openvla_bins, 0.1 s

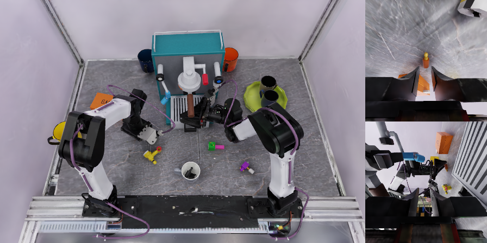R 4 -18 943, -97 -21 14, 2 50 87, 32. L -214 38 1051, 2 47 88, -55 74 -39, 31. Camera 952, -2 -49 -87

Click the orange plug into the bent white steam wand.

128 128 128 128 128 128 98 128 128 128 128 128 128 92
